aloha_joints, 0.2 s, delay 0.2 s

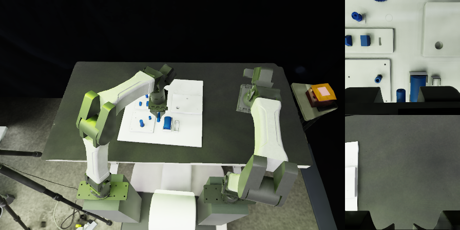R joints -11 73 65 -48 -1 -1, 290 -306 168, 55 -10 -83, -18 -98 0, 29. L joints -34 112 93 -62 -6 -31, 304 42 88, 18 0 -98, -5 -100 -1, 12. Camera -172 -42 878, 52 3 -85, 3 -100 -1
[-0.590, 1.948, 1.615, -1.083, -0.104, -0.534, 0.16, -0.199, 1.274, 1.142, -0.839, -0.013, -0.012, 0.39]

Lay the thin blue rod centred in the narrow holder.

[-0.707, 2.034, 1.771, -1.136, -0.118, -0.658, 0.00, -0.199, 1.274, 1.142, -0.839, -0.013, -0.012, 0.39]
